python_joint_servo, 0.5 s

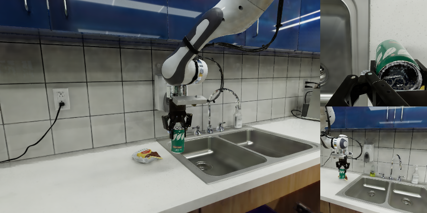R joints 3 11 10 -121 0 131 8, 549 131 149, -3 2 -100, -4 100 2, 59. Camera -46 459 373, 91 -38 -13, -39 -92 -3
arm.servo_j([0.049, 0.199, 0.181, -2.108, -0.007, 2.281, 0.148])
arm.gripper.move(0.059)

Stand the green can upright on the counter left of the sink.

arm.servo_j([0.155, 0.212, 0.214, -2.255, -0.082, 2.465, 0.375])
arm.gripper.move(0.018)
